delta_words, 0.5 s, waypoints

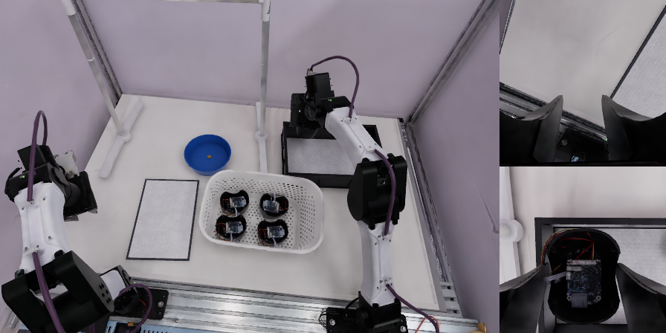R 207 732 677, 1 72 69, 100 0 -2, 68. L -412 735 352, -17 91 37, 92 1 40, 42. Camera 874, 2 83 56, 100 -3 0

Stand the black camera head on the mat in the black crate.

R right 3 down 30 near 2 tipaway 0 close 12 L right 57 up 5 away 1 ccw 1 close 3
